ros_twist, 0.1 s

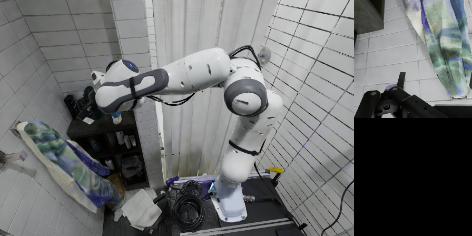R 236 656 430, 11 74 -66, -98 18 4, 88. Camera -394 308 906, 75 -9 -65, -12 -99 0

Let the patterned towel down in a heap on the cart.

twist: {linear: {x: -0.032, y: 0.059, z: 0.004}, angular: {x: 0.14, y: -0.14, z: 0.29}}
gripper: {position: 0.088}
